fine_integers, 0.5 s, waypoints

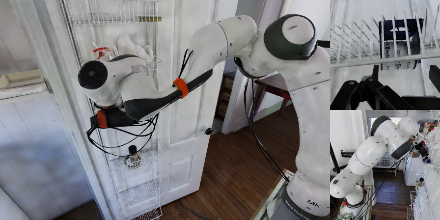R 657 319 296, 63 -36 -69, 53 85 3, 76. Camera 67 536 647, 66 -54 -52, -63 -77 0
65678,31862,29628,6550,22468,-2413,7609

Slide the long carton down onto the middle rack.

56209,35452,37715,6494,22361,-2648,7633
